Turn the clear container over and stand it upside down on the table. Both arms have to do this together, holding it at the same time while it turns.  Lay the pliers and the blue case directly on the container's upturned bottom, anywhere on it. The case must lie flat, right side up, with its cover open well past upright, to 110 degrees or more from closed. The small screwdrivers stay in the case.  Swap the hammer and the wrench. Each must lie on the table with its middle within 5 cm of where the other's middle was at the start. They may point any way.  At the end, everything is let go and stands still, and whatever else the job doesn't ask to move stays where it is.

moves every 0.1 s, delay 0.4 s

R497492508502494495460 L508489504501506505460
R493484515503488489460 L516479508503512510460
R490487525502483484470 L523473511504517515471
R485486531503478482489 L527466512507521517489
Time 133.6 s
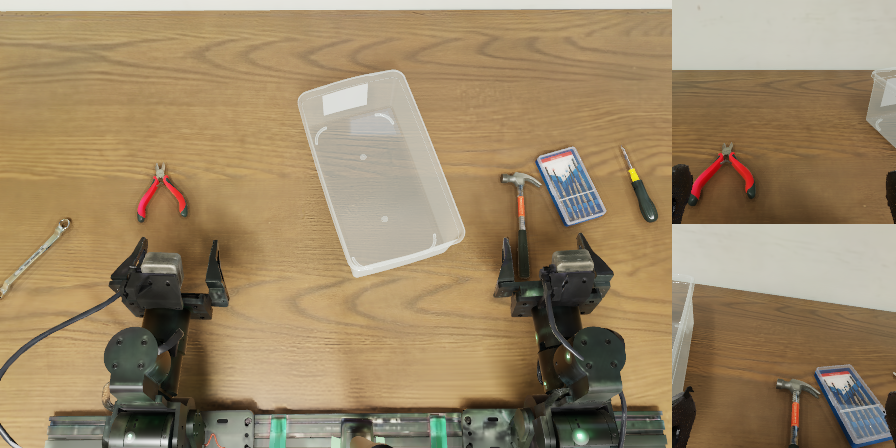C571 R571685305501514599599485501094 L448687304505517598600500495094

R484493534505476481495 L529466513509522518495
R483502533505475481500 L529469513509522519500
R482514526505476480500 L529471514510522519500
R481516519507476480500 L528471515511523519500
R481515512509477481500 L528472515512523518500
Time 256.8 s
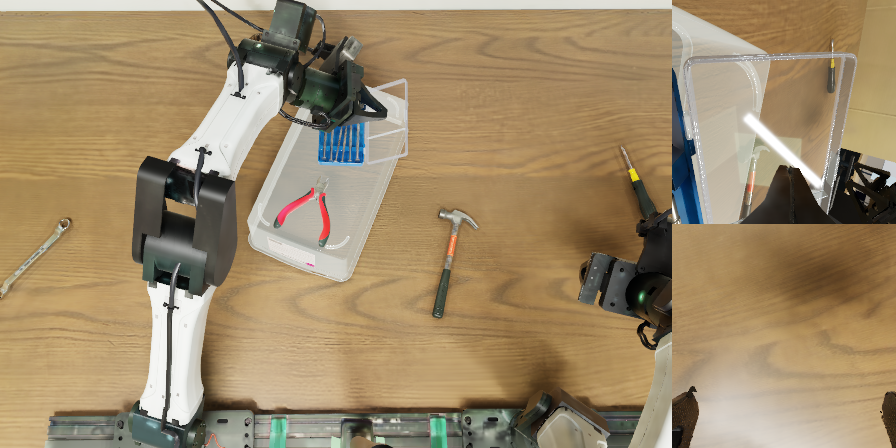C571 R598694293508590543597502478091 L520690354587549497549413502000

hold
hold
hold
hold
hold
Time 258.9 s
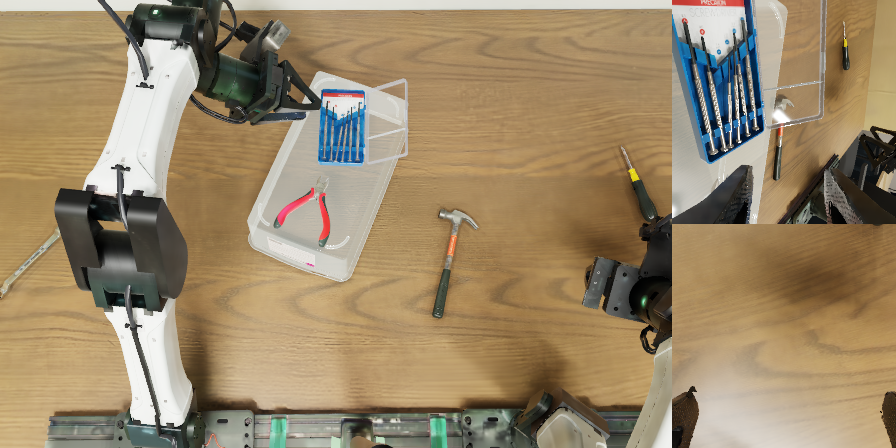C571 R600694292511589544598499478091 L491675345581559500558419491036

L457512485511505509500
L457512485511505509500
L457513486511505508500
L457513486510505508500
L457513485510505508500
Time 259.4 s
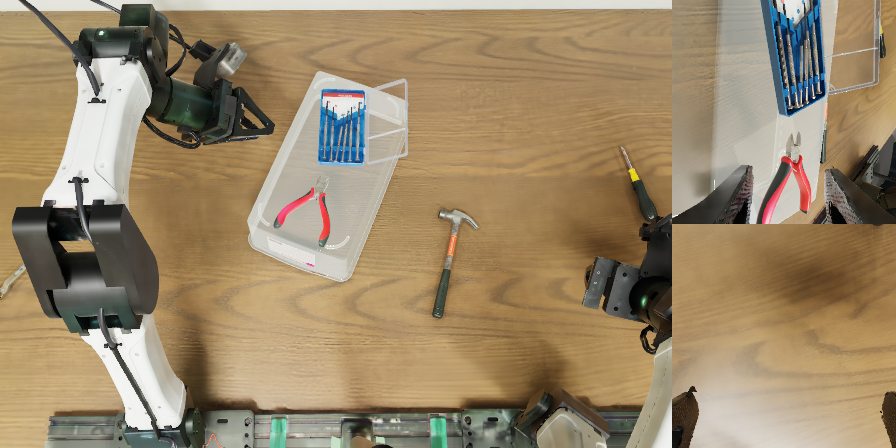C571 R600694292511589544598499478091 L474680339576565504565426481036

L457513485510505509500
L457513485510505509500
L458512485510505509500
L457513485510505509500
L457513486510506509500
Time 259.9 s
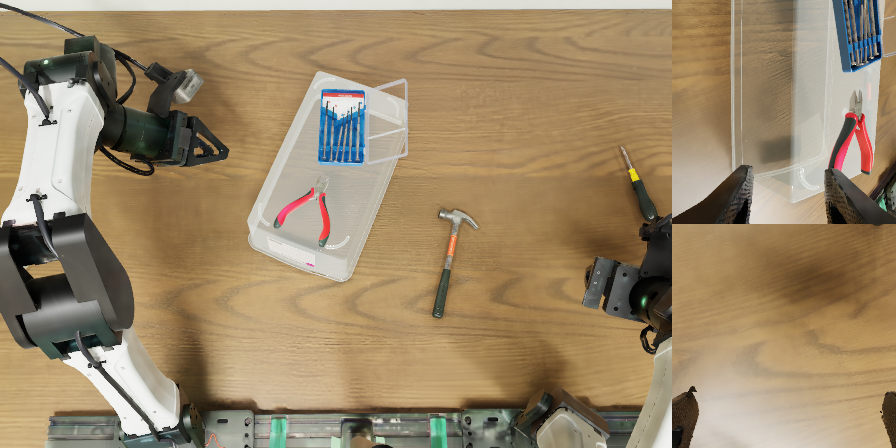C571 R600694292511589544598499478091 L457685333570571508570434472036

L457513486510506509500
L458514486510506509500
L457514485510506509500
L458513485510506509500
L458513485510506509500
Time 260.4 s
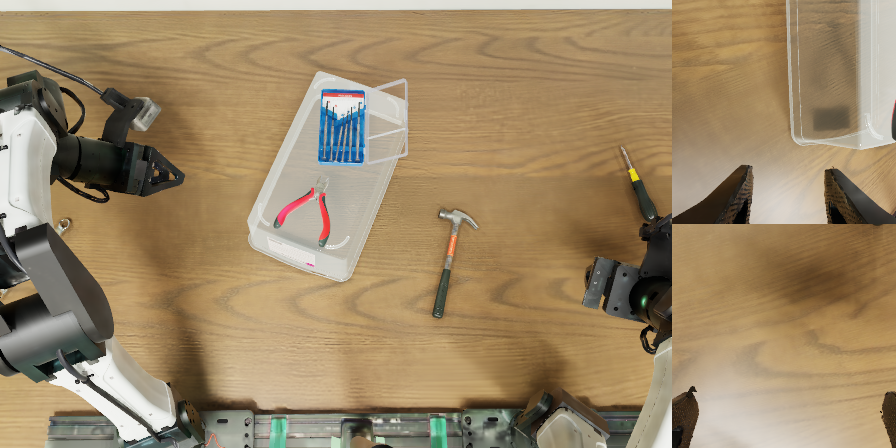C571 R600694292511589544598499478091 L440691326564576514575444464036

L458513485510506509500
L458513485509506509500
L458513484509506509500
L458515484508506509500
L459517484507505508500
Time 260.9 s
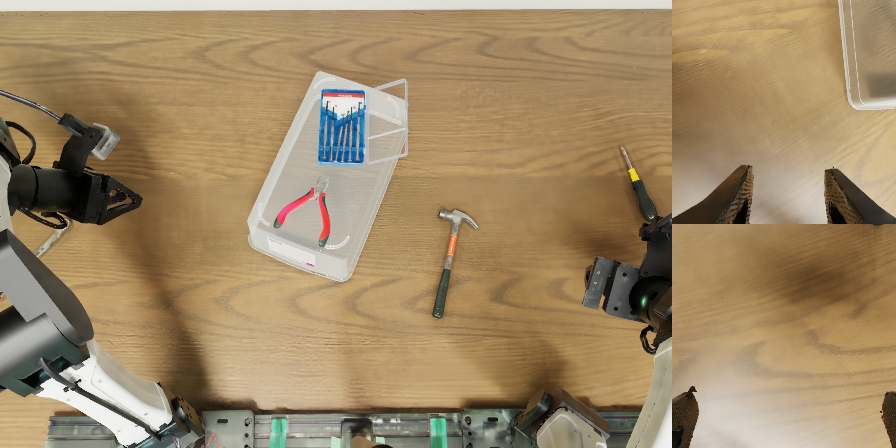C571 R600694292511589544598499478091 L423696320557580520578455456036

L459519484507505507500
L460522483506506506500
L460525483505506505500
L459526484505506506500
L457523486506506507500
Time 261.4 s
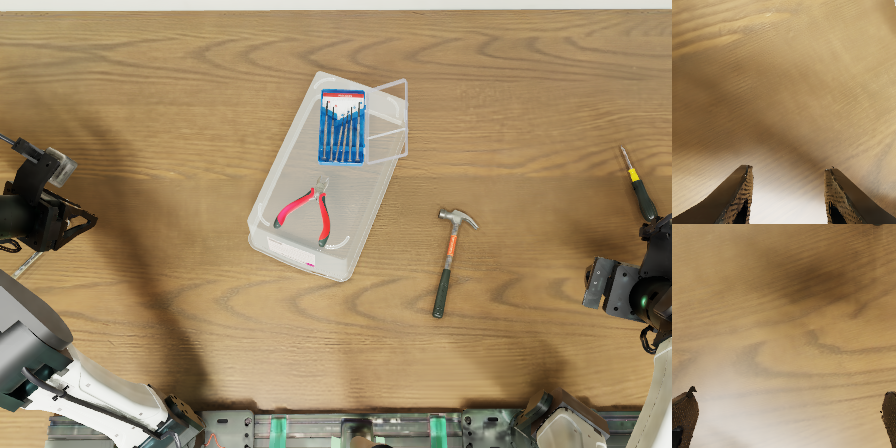C571 R600694292511589544598499478091 L406699315548583529581471449036

L456520487507505507500
L457517489507505507500
L462516490507505506500
L468514493506505506500
L472513495505504505500
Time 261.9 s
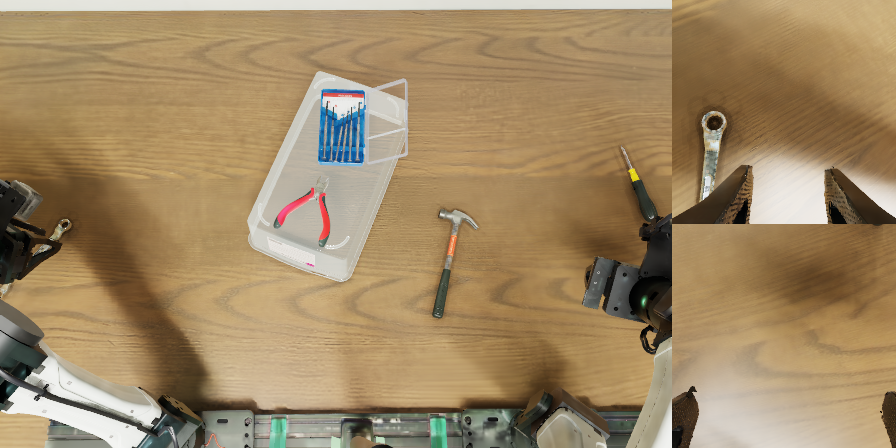C571 R600694292511589544598499478091 L391706307543583534581481445036

L476511497504503504500
L479511497503502502500
L484510498
L486510499502501501500
L486509500
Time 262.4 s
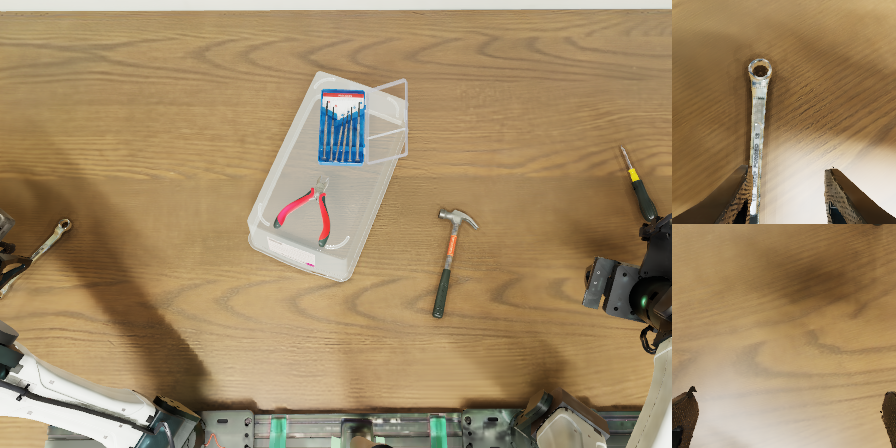C571 R600694292511589544598499478091 L379709303538584539580491440036

L485509499502501501500
L484510498
L485510498
L487509500
L490508501
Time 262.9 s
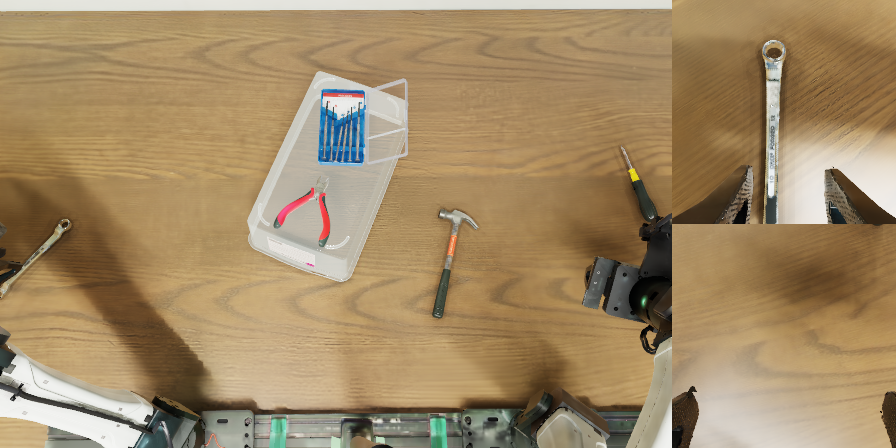C571 R600694292511589544598499478091 L375711302537584540579495439036

L492507501
L493507500
L493507500
L496506500
L498503500
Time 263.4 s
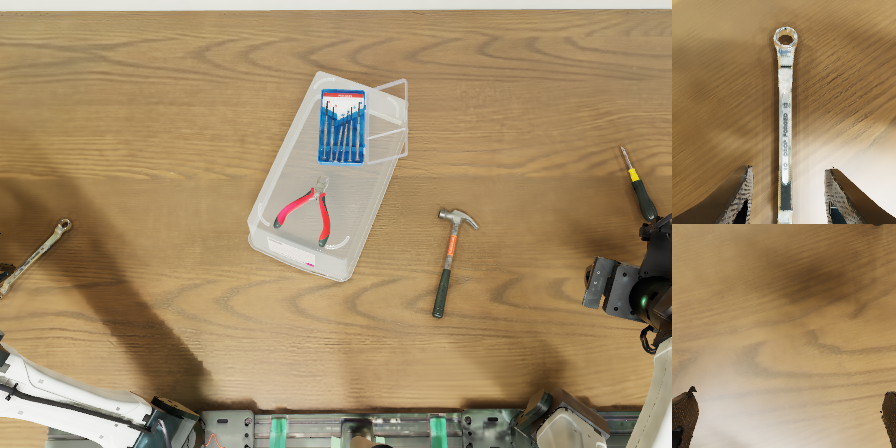C571 R600694292511589544598499478091 L372711301536584541579497438036

hold
hold
hold
hold
hold
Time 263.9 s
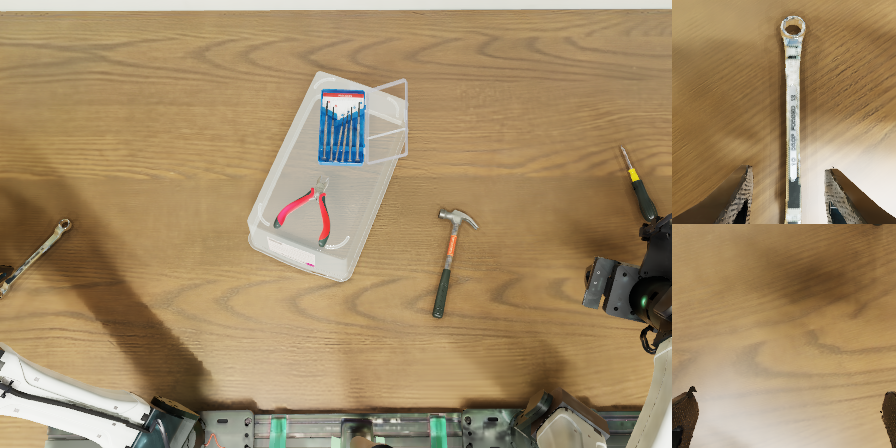C571 R600694292511589544598499478091 L371713301536584541579497438036

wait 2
L506509505501499500500
L511516509
L515517508
L519516507498499497500
L518514509
L518514508499498498500
L517512507499498498500
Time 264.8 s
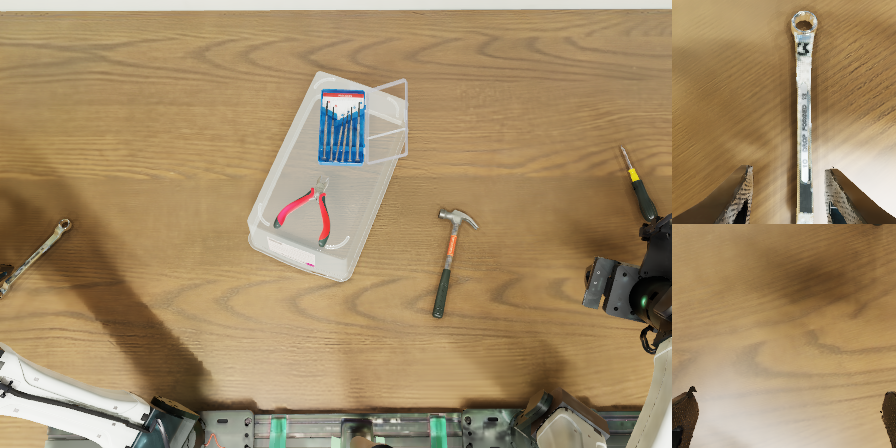C571 R600694292511589544598499478091 L370716302534583543579499439036

L515508505498498498500
L513506505
L511506505
L512507504
L512508504
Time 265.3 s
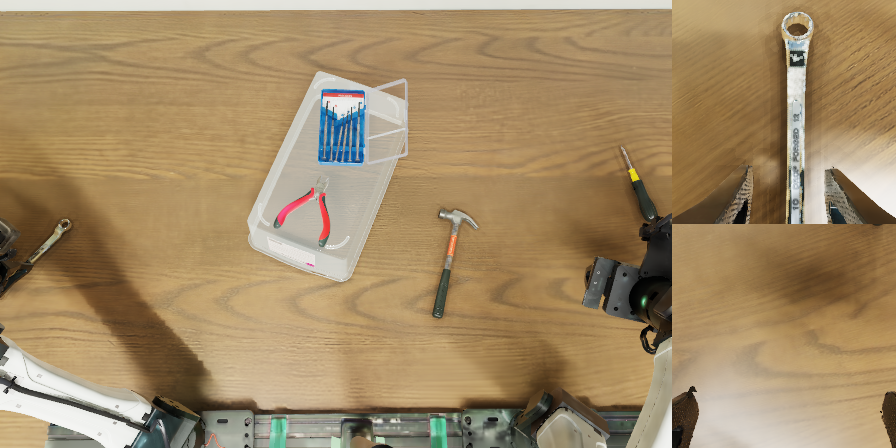C571 R600694292511589544598499478091 L374722305534583543580498440036

L512508504
L511505503
L510505501
L510504500
L509504500
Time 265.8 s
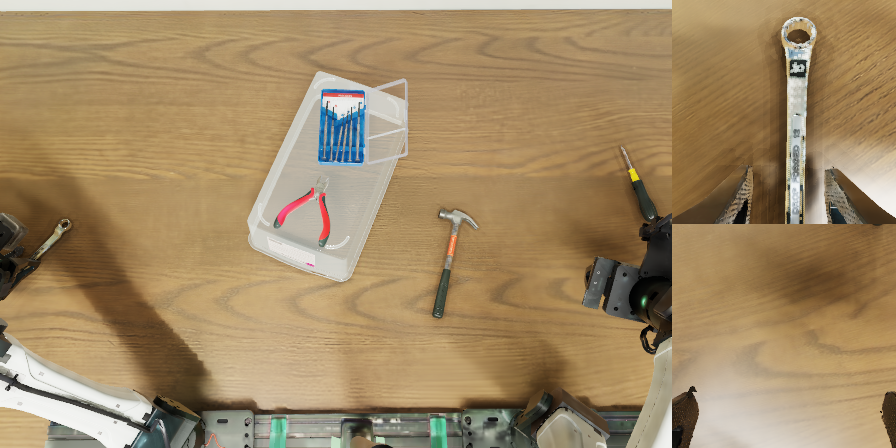C571 R600694292511589544598499478091 L375724307534584543580499440036

L509504500
L509504500
L507502501
L504500500
L503501499
L502501498
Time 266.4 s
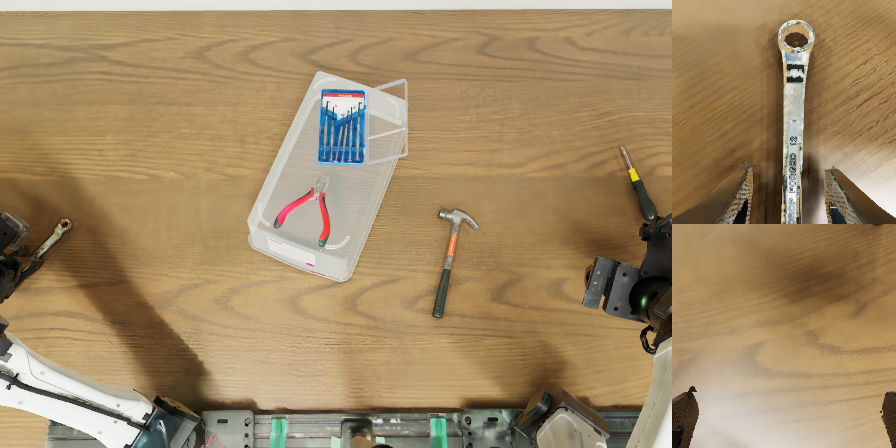C571 R600694292511589544598499478091 L376725307534583543580498441036

L502501498
L501500498
L500501498
L499501498
L499501498
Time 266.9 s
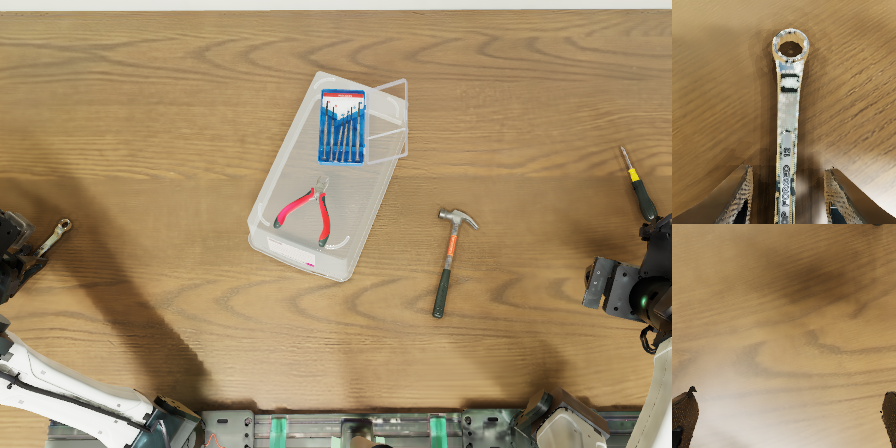C571 R600694292511589544598499478091 L378725308535583544581497441036

L499500498499500501465
L499500498499500501465
L499501498499500500487
L499501498500500500492
L499501498500500500492
L499501499500500500492
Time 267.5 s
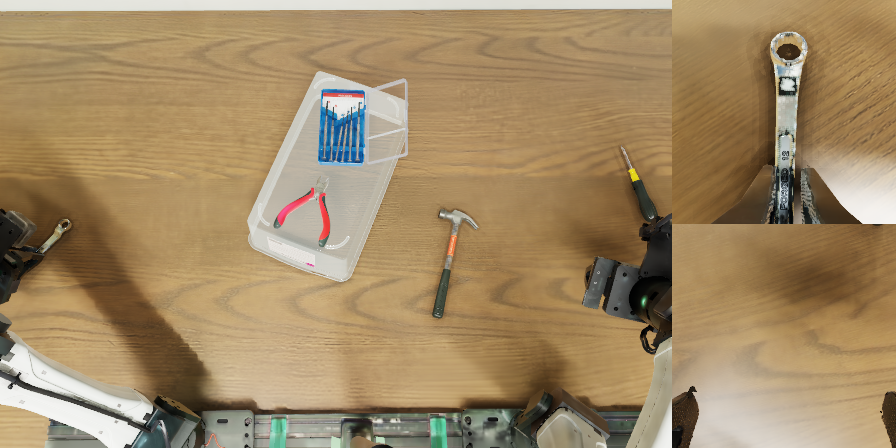C571 R600694292511589544598499478091 L378725308535583544580498441011

L505482497
L511463496
L527453494501501501492
L536447499505502504492
L547450498505502503492
L551455497505501501492
L552458495504500499492
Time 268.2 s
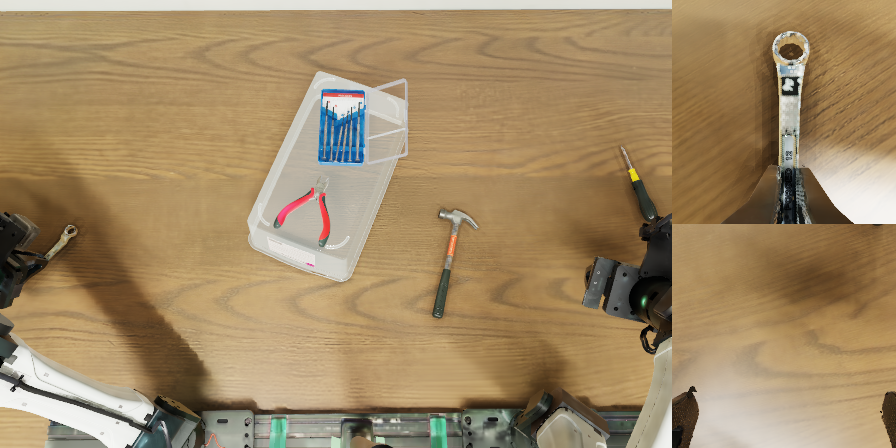C571 R600694292511589544598499478091 L382722305537584539580492441009

L552458495504500499492
L552458496505500499492
L552458496505499499492
L548464497504499498492
L543469499504498497492
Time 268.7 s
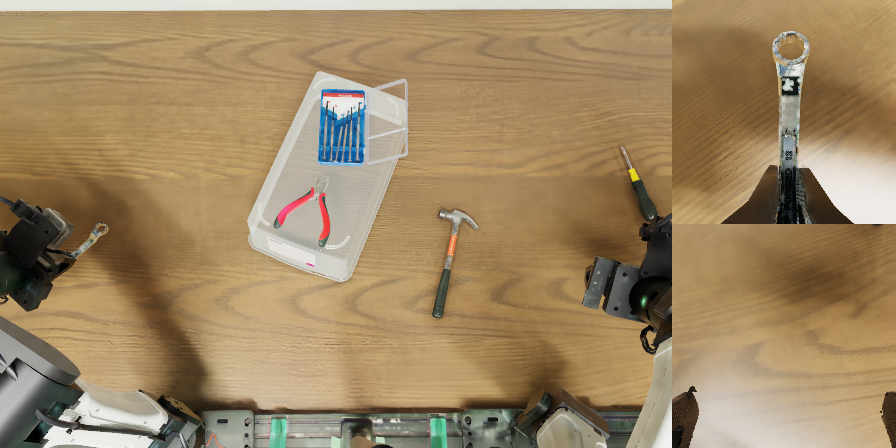C571 R600694292511589544598499478091 L402705301536585538577496437009

L538475500503498497492
L540481502502498496492
L542484504502498496492
L542486504502498496492
L541488505502497496492
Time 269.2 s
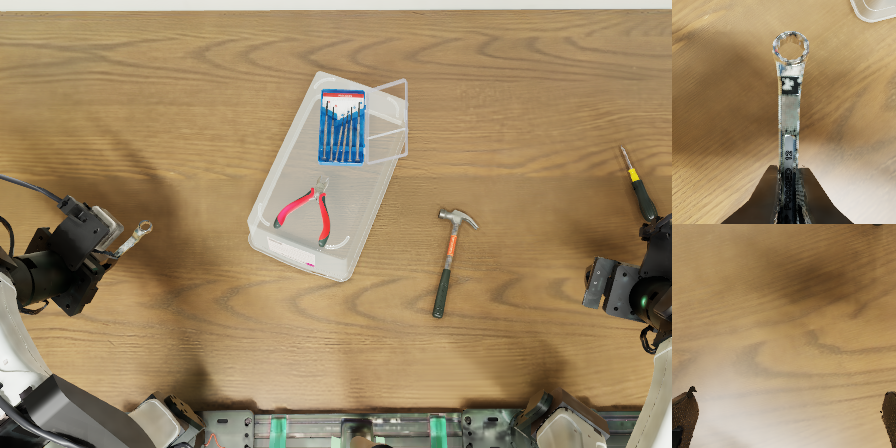C571 R600694292511589544598499478091 L423692297535585539575499434009

L542490507502496496492
L543492507502496496492
L543493507501495496492
L542493507500495496492
L542494506499495495492
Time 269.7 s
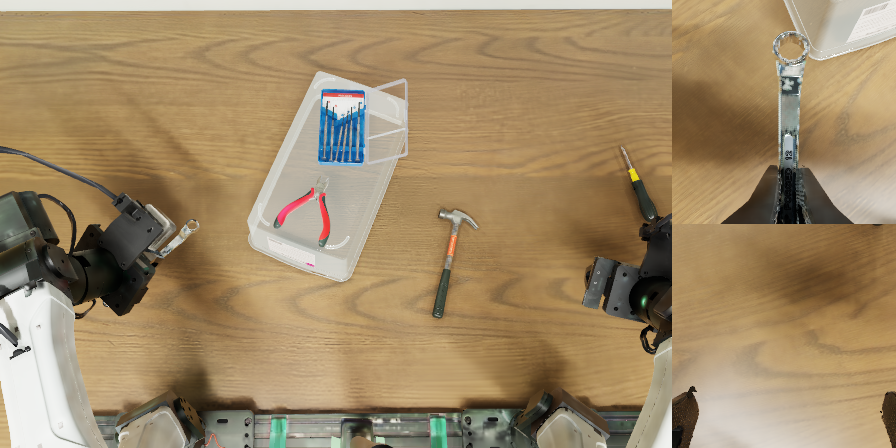C571 R600694292511589544598499478091 L440689297536585538573500431009

L541495506499494495492
L542494506499494496492
L541494506499494496492
L541494507500494497492
L541495507499494497492
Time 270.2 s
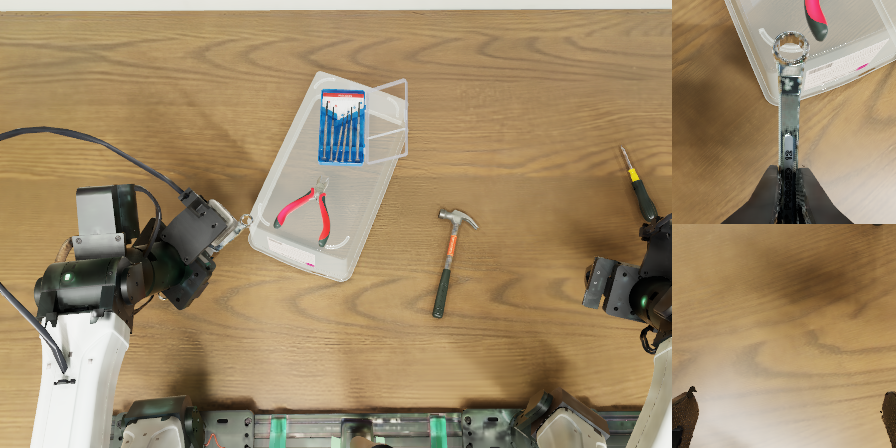C571 R600694292511589544598499478091 L459688299537585538571501429009

L541496508499495497492
L541494510499495497492
L543490512501495497492
L545485514502496496492
L547481516504496495492
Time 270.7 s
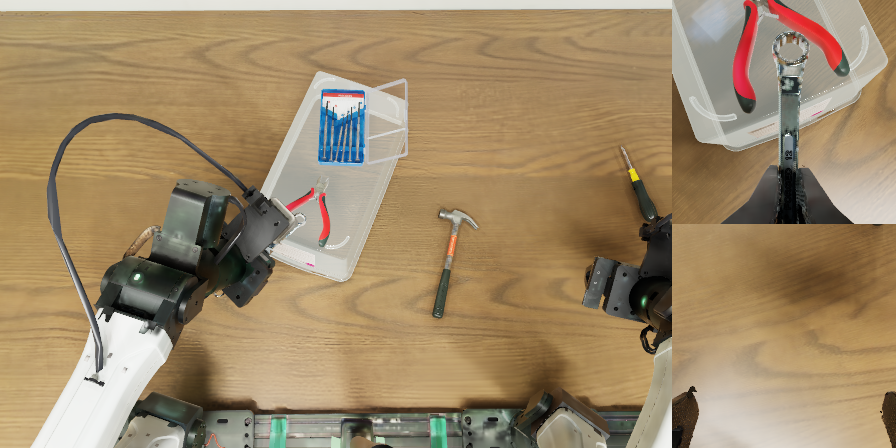C571 R600694292511589544598499478091 L477689300538585537570500428009

L548481516504496495492
L548482514503497495492
L548483515503497495492
L550484516503497495492
L550485515503498495492
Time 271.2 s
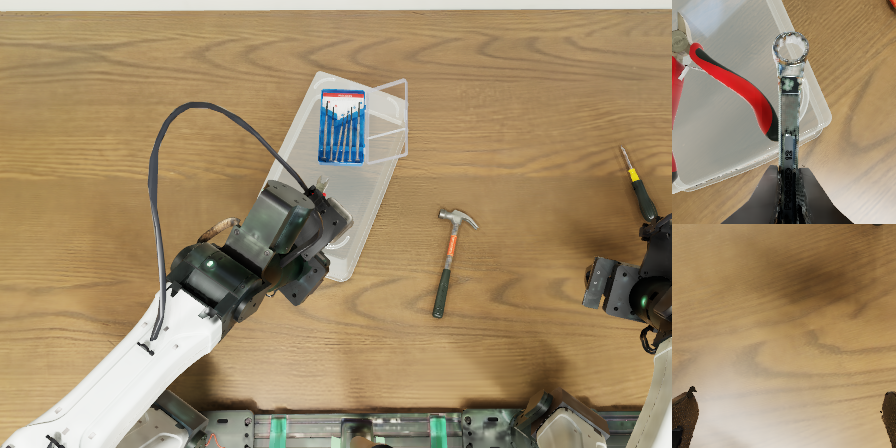C571 R600694292511589544598499478091 L494691300537586535570499428009

L550488516503498495492
L550491518503499495492
L549493518503499495492
L548497519503499495492
L548499519503499495492
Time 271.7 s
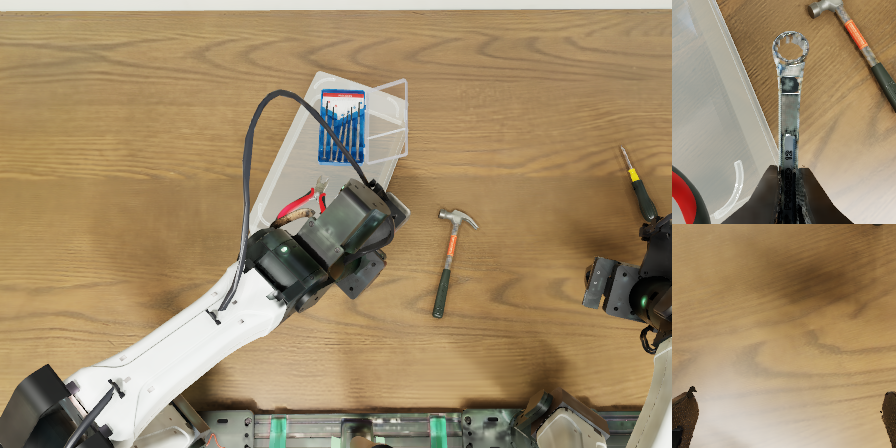C571 R600694292511589544598499478091 L511692303536586534569500428009

L549501520502500495492
L549502520502500495492
L550502520502500494492
L550502519502501494492
L550502519502501495492
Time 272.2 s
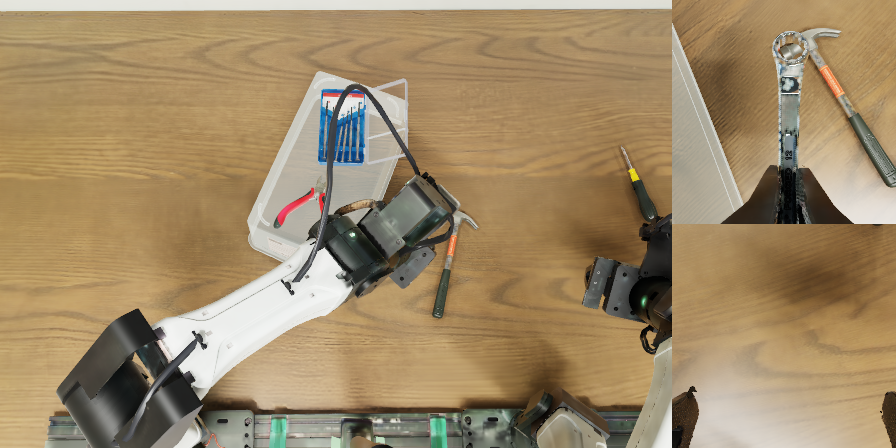C571 R600694292511589544598499478091 L527697307536586535569500427009

L550503519502501495492
L550504519502501495492
L550505518502501495492
L550505518502501495492
L549506517502501496492
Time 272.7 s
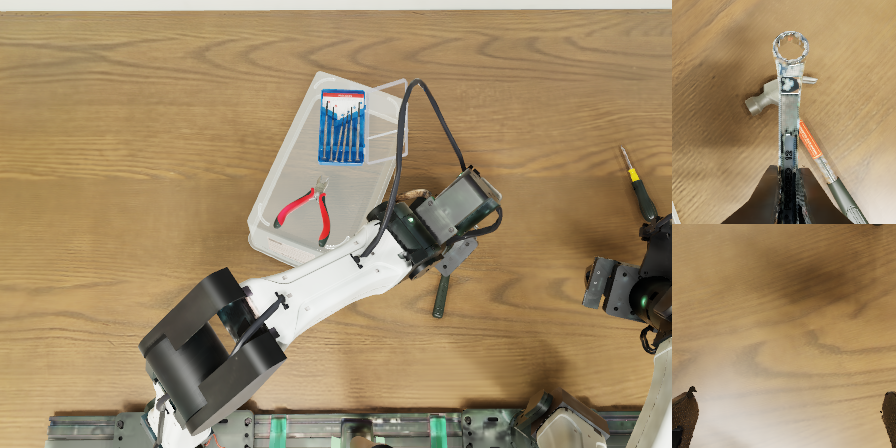C571 R600694292511589544598499478091 L543704313537586534568500426009

L548507517501501496492
L547508517501501496492
L546508516501501496492
L534503511501500496492
L530504509501500496492
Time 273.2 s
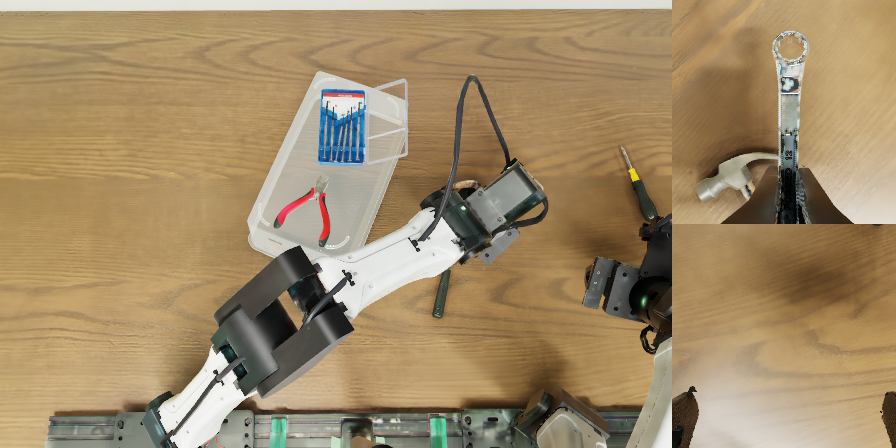C571 R600694292511589544598499478091 L560710319539585535566500425009

L527505509501500496492
L527505510501501496492
L519510507
L514510504500500497492
L511507503501500497492
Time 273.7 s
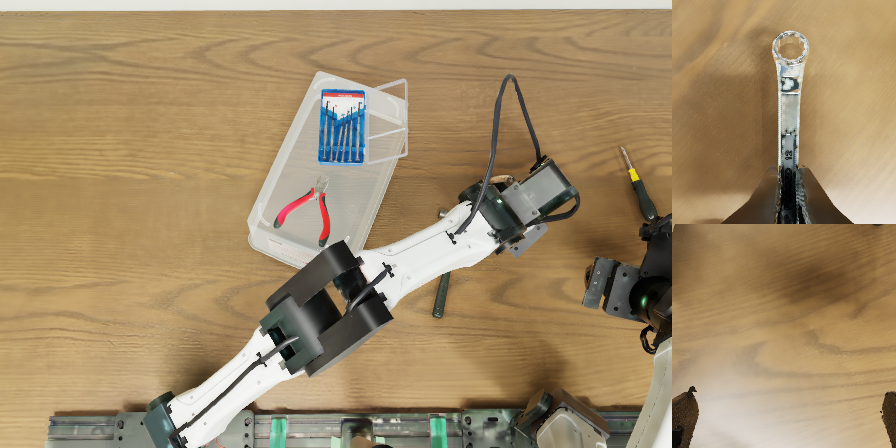C571 R600694292511589544598499478091 L572716323539585534566500425009

L512504503501500496492
L511504503501501496492
L509508502500501497492
L507512501
L506515501
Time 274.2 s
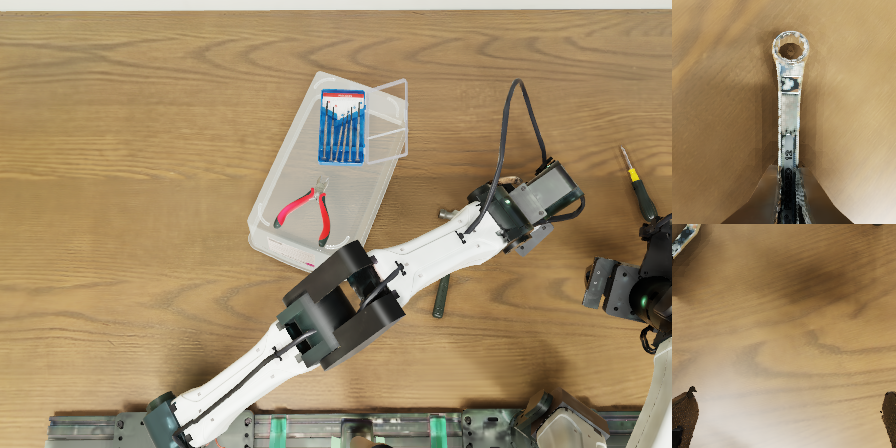C571 R600694292511589544598499478091 L575721325539585534566500425009

L505514500
L504512499
L504509499
L505507500
L505507500
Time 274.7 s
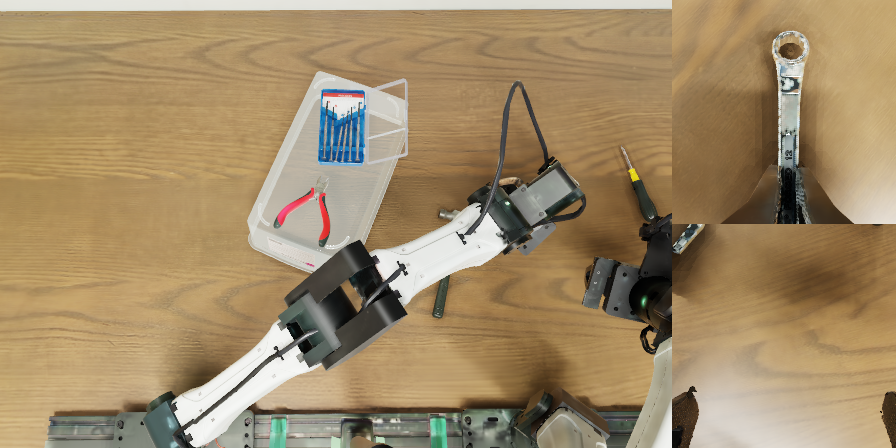C571 R600694292511589544598499478091 L577722326541584535566500425009

L505507500
L504505500
L504501500
L503499500
L503499500
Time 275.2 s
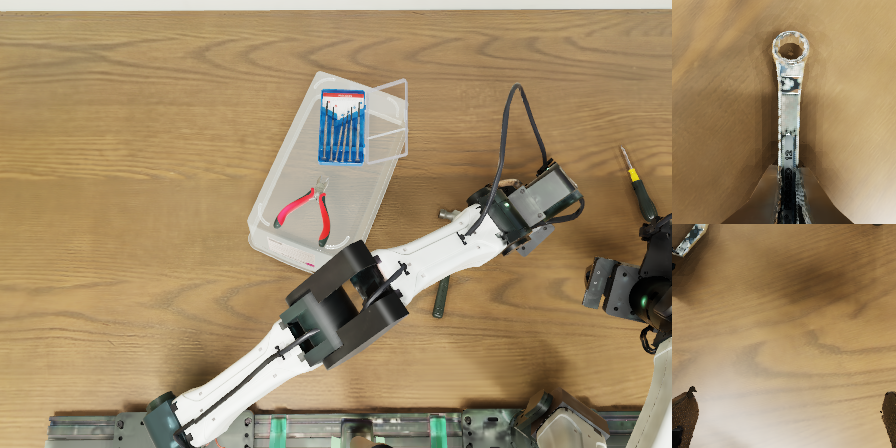C571 R600694292511589544598499478091 L577724326540584535566500425009

L502499500
L502499500
hold
hold
hold
hold
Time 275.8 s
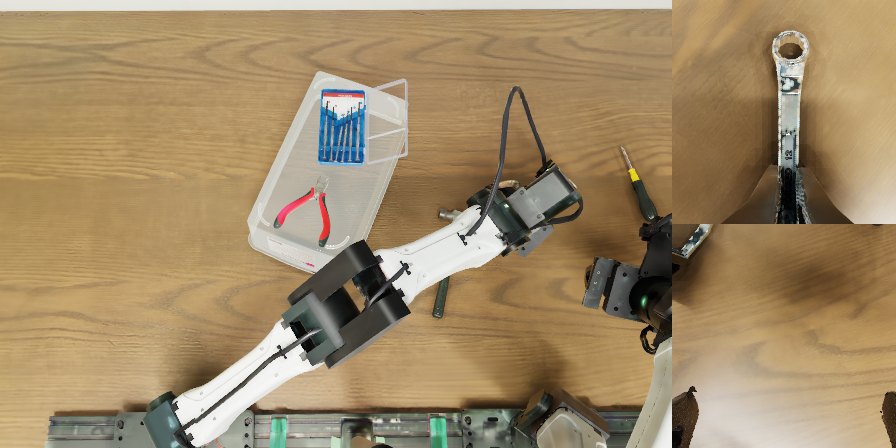C571 R600694292511589544598499478091 L577725326541584535566500424009

hold
L500499500500499500538
L500499500500499500538
L500499501500499500525
hold
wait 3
